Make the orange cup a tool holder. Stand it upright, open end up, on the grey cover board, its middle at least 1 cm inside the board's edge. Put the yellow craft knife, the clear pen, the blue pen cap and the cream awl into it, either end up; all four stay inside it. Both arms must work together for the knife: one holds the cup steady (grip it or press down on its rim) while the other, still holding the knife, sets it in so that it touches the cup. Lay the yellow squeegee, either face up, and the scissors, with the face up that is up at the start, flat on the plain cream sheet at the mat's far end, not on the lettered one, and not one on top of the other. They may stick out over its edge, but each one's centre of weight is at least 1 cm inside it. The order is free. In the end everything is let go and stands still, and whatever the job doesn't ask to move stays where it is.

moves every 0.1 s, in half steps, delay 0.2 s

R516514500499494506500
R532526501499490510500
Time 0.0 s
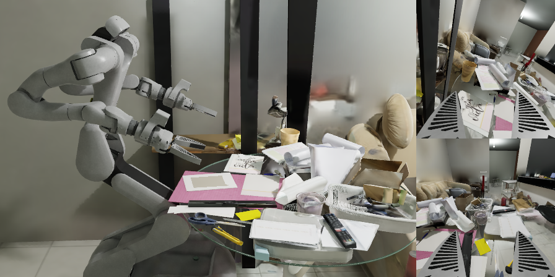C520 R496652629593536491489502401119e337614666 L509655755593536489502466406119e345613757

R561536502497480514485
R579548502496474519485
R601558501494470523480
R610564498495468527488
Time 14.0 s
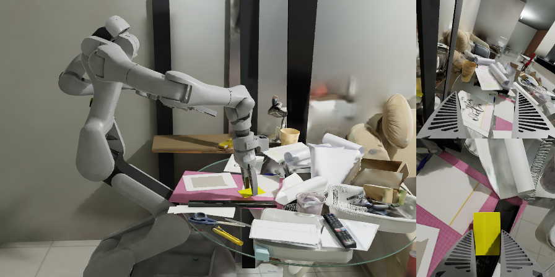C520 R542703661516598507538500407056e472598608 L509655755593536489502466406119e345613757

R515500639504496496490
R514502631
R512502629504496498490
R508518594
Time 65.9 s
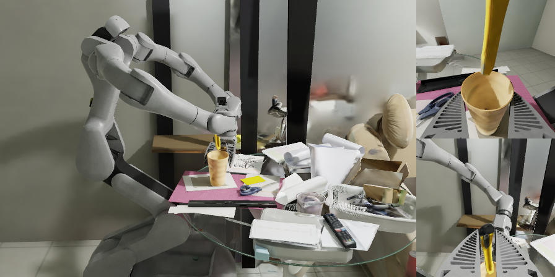C520 R508643698492529595600501508032e443590580 L509691694476549416404500527099e475598806

hold
hold
R502518498
R502534498
R500560498
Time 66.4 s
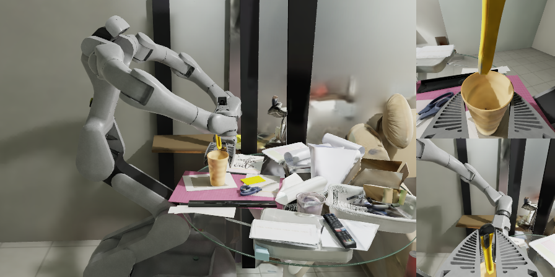C520 R509643698493529595600501507032e444590581 L509691694476549416404500527099e475598806

R498576496
R496584496
R496584496
R496582496
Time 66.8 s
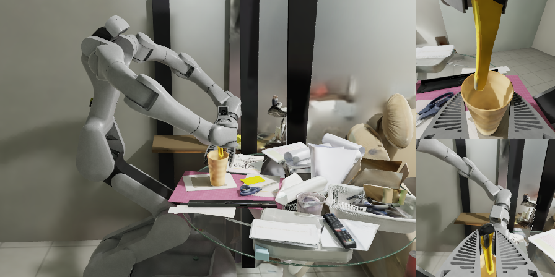C520 R511654697494528596600500507032e446595583 L509691694476549416404500527099e475598806

R495578494e505554524
R493562495e500550520
R489558493
R495542492
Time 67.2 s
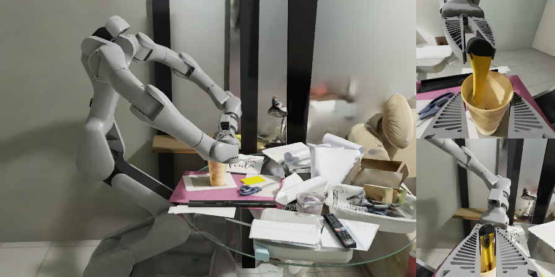C520 R512667696494529596600500506032e448603587 L509691694476549416404500527099e475598806

R501528494
R503518494
R505512491
R503506494
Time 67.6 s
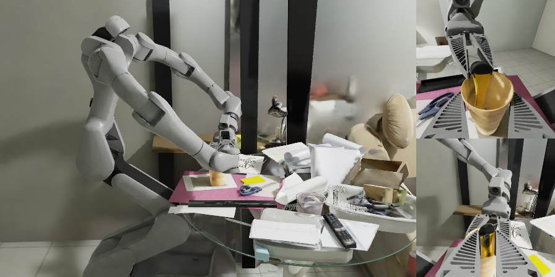C520 R512675695493529595600501508032e449609590 L510691694476549416404500527099e475598806

R504504496 L500504502
R504504498 L498504502
R502504498 L498504502
L498504502
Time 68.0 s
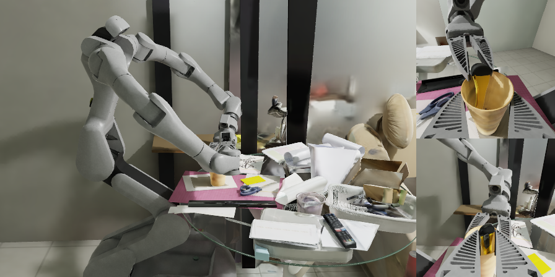C520 R512676694492529595600501508032e449610591 L510691694476549416404500527099e475598806

L498504502
L498504502
L498504502
R502502498500500500518 L498504502
R502500498500500500518 L498504502
R500500500500500500517 L498504502
R496498502500500500505 L498504502
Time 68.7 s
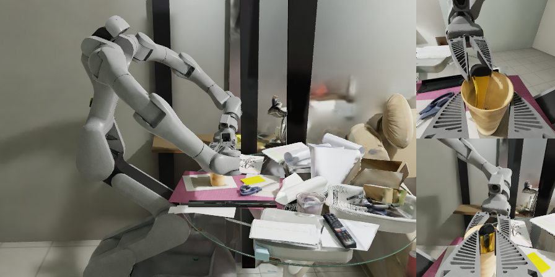C520 R513676694493529595600501507039e449610591 L510691694476549416404500527099e475598806

R496498502 L498504502
R496500500 L498504502
L498504502
L498504502
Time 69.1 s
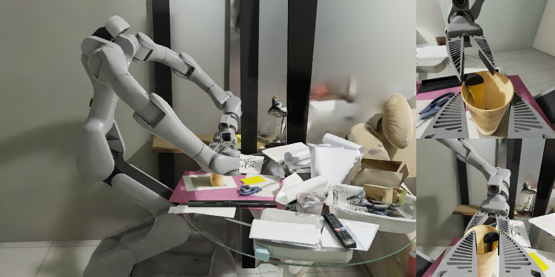C520 R513676694494529596600501507048e449610591 L510691694476549416404500527099e475598806

L498504502
R498494482 L498504502
R500486466 L498504502
R508478439494498497500 L498504502
R514474420487494493500 L498504502
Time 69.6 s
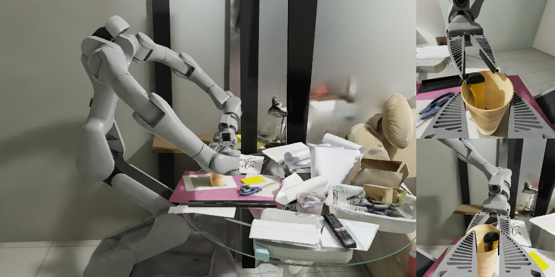C520 R512675692492529595600501508048e449609590 L510691694476549416404500527099e475598806

R515490418468486487500 L498504502
R516504426454480481500 L498504502
R519498436449476477500 L498504502
R522498439449474475500 L498504502
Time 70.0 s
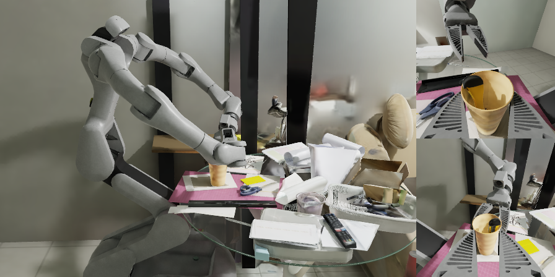C520 R512675675485549586598497519048e450600587 L510691694476549416404500527099e475598806

R522498441449474475495 L498504502
R520500442449474477495 L498504502
R518500444449474477495 L498504502
R516500444449474477500 L498504502
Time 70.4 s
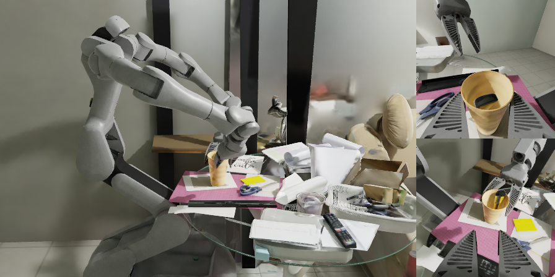C520 R515678661482580557592493540044e454586585 L510691694476549416404500527099e475598806

R514506442449472475500 L498504502
R514512440451472473500 L498504502
R514522438456470468500 L498504502
R515530436458470466500 L498504502
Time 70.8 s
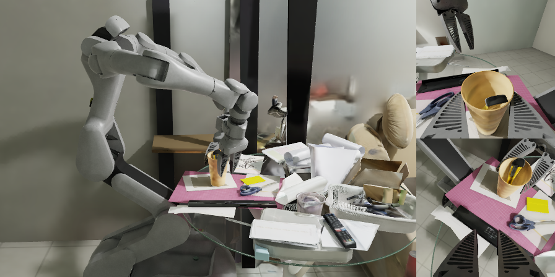C520 R516681649487596525582496557043e456577586 L510691694476549416404500527099e475598806

R511540432462468464494 L498504502
R511548432466466461494 L498504502
R509552435470468463495e463502478 L498504502
R509552437472470463500e464510482 L498504502
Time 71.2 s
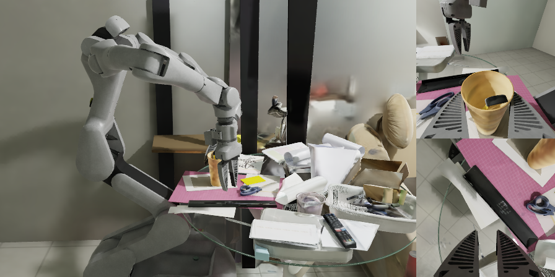C520 R520689633511599493566498575038e453573584 L510691694476549416404500527099e475598806

R508554459481478472500 L498504502
R500564482490488485500 L498504502
R493562493496494496500 L498504502
R490552497 L498504502
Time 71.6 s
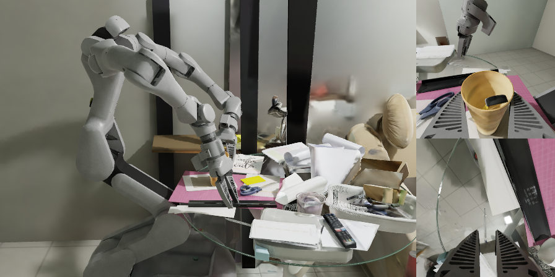C520 R523700621536591480550499587035e447575581 L510691694476549416404500527099e475598806

R496528500 L498504502
R498512502 L498504502
L498504502
L498504502
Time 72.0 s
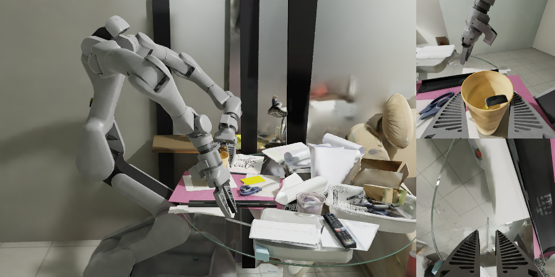C520 R521708620537591479549500587035e449579582 L510691694476549416404500527099e475598806

R504500502 L498504502
L498504502
L498504502
L498504502
L498504502
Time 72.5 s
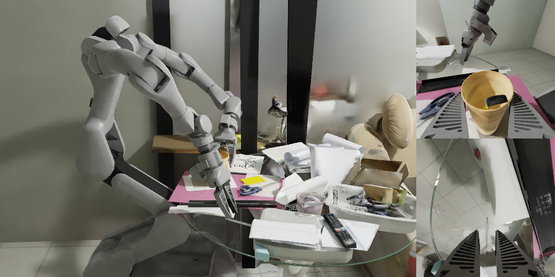C520 R522708620537591479549500587035e449579582 L510691694476549416404500527099e475598806

R500508500500500500481 L498504502
R500514498500500500481 L498504502
R498516498500498500493 L498504502
R500514500 L498504502
R498512498 L498504502
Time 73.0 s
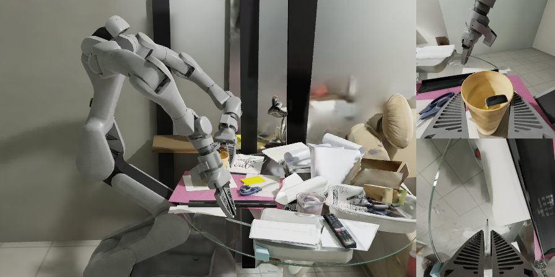C520 R522710620537591480548500588014e450580582 L510691694476549416404500527099e475598806

R498512498 L498504502
R500512498 L498504502
R500508498 L498504502
L498504502
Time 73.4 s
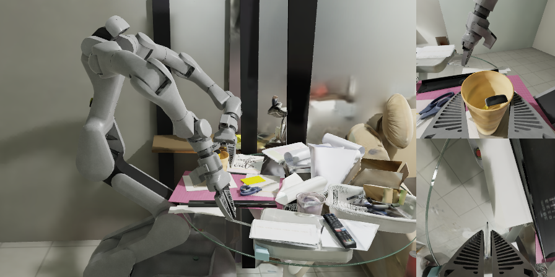C520 R521712620537591480548500588015e450581583 L510691694476549416404500527099e475598806

L498504502
L498504502
L498502502
L498504502
L498504502
L498504502
L498504502
R500502500 L498504502
R500504500 L498504502
R500502500500500500485 L498504502
R500500502500500500485 L498504502
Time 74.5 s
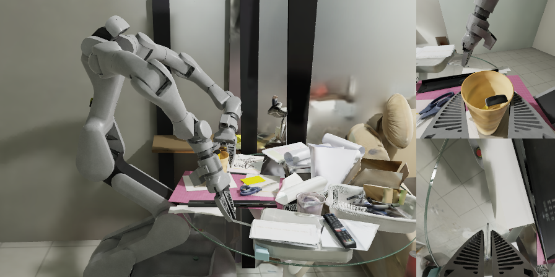C520 R521713620537591480548500588015e450581583 L510691694476549416404500527099e475598806

R500500502500500500495 L498504502
R500500500500500500495 L498504502
R500500500500500500495 L498504502
L498504502
L498504502
L498504502
L498504502
L498504502
L498504502
L498504502
L498504502
L498504502
L498504502
R496482502 L498504502
R490464503 L498504502
R487434513504502504495 L498502502
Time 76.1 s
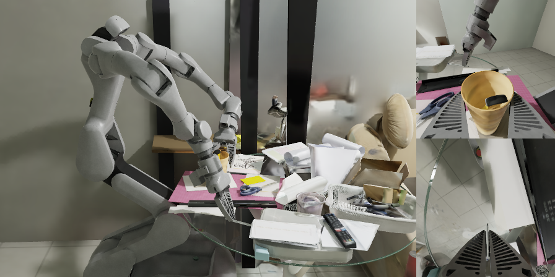C520 R521712620537591480548500588005e450580582 L510691694476549416404500527099e475598806

R484418522509506507495 L498504502
R492406543524518516495 L498504502
R499402562535528524495 L498502502
R505402568539530526495 L498504502
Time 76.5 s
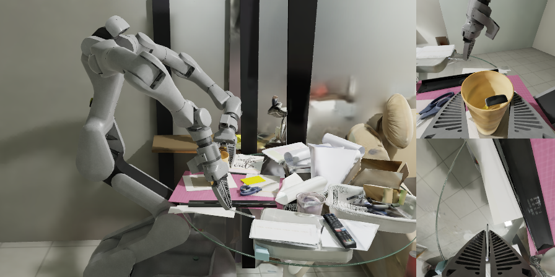C520 R518701624531593483552498586005e447576580 L510691694476549416404500527099e475598806

R503408566541532528495e504488502 L498504502
R503410566541532530495 L498504502
R501414564542532532495 L498504502
R497418569542532532495 L498504502
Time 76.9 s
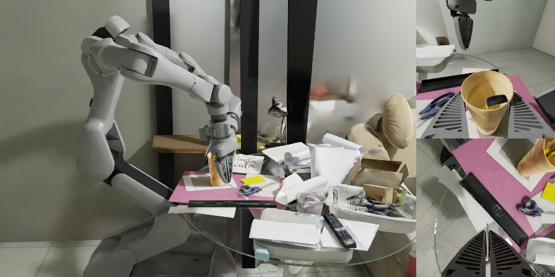C520 R517681640510599507571487569005e446571580 L510691694476549416404500527099e475598806

R497418569540532532495 L498504502
R497418571540532532495 L498504502
R497418571542532532495 L498504502
R494426579544532532495 L498504502
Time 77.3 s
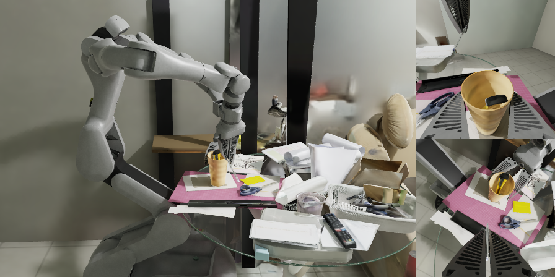C520 R517663655493593537588488546005e449570582 L510691694476549416404500527099e475598806

R493434587543532530495 L498504502
R488456598543528524495 L498504502
R489476608540526516495 L498504502
R480494601533520511495 L498504502
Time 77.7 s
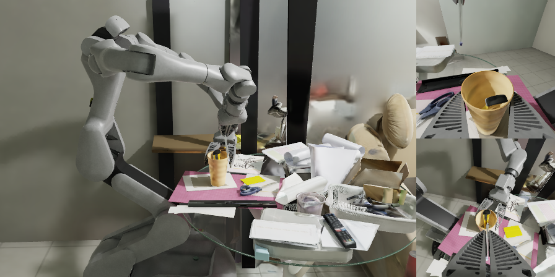C520 R516647673487574566597497522005e450573582 L510691694476549416404500527098e475598806

R479502587527514507495 L498502502
R483504564519508506495 L498502502
R485502546513504505495 L498504502
R489500527508502501495e496520498 L498504502
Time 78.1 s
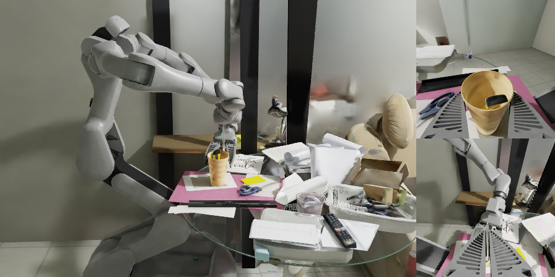C520 R515646692493557582600500508005e447579581 L510691694476549416404500527098e475598806

R491498513e494516499 L498504502
R492504501 L498504502
R496502500 L498504502
L498504502
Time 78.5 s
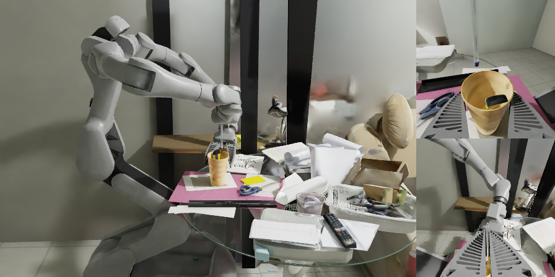C520 R513646696494553585600501507005e446582581 L510691694476549416404500527098e475598806

L498504502
L498504502
L498504502
L498504502
L498504502
R500518502 L498504502
R502536504 L498504502
R507558505 L498504502
R507576507 L498504502
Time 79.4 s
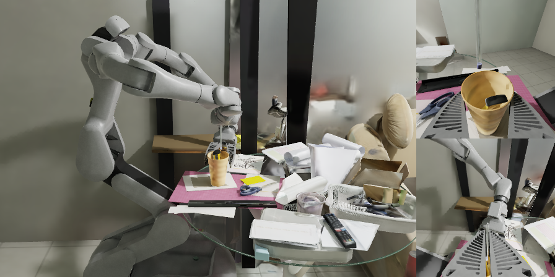C520 R513647697494553585600501507005e447583581 L510691694476549416404500527098e475598806

R503584508 L498504502
R503584508 L498502502
R503576506 L498502502
R500568504e506546515 L498504502
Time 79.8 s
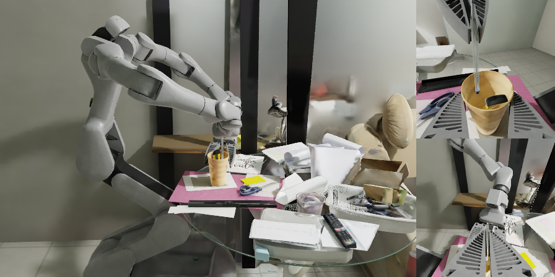C520 R514661698494553585600500507005e450588583 L510691694476549416404500527098e475598806

R498558500e501542512 L498504502
R494556499 L498502502
R498546498 L498504502
R502538500 L498504502
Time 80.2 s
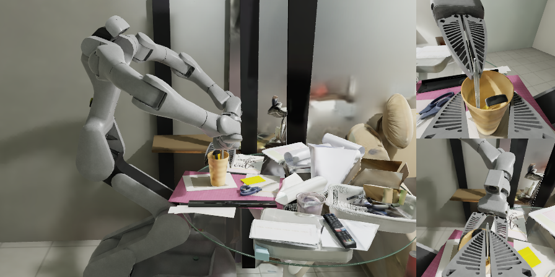C520 R514675699494553585600501507005e451596586 L510691694476549416404500527098e475598806

R502522500 L498502502
R500508500 L498504502
R502502498 L498504502
R502502498 L498502502
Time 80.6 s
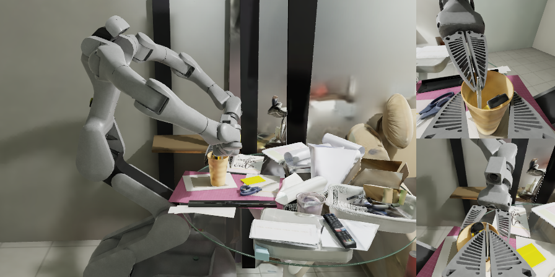C520 R514679699494553585600501507005e452599588 L510691694476549416404500527098e475598806

L498502502
L498504502
R502502498 L498504502
R502504498 L498502502
L498504502
L498504502
L498502502
L498502502
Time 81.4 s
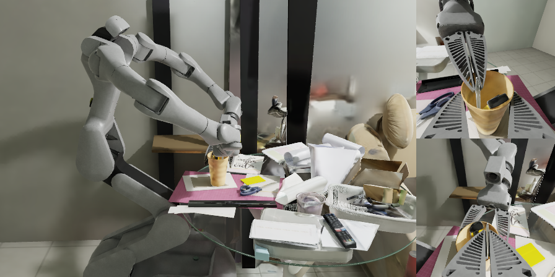C520 R515679699494553585600501507005e452599588 L510691694476549416404500527098e475598806

R500500500500500500515 L498504502
R500500500500500500515 L498504502
R500500500500500500513 L498502502
L498504502
L498504502
L498502502
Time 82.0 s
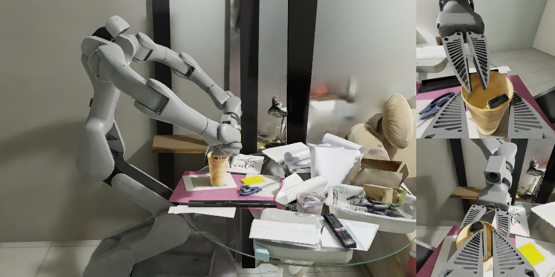C520 R515679699494553585600501507018e452599588 L510691694476549416404500527098e475598806

L498502502
R501490486 L498504502500500500522
R501482472 L498504502500500500522
R505466453 L498502502500500500520
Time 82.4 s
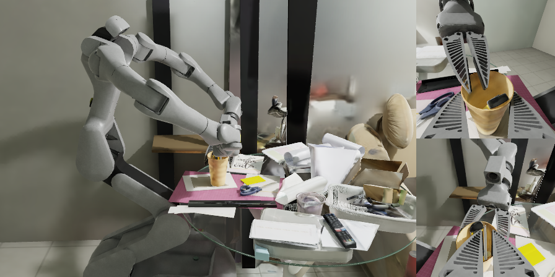C520 R515679699494553585600501507018e452598587 L510691694476549416404500527099e475598806

R506456443 L498500500500500500505
R511448428 L503490514
R511444418 L507482527
R516450422 L514462541
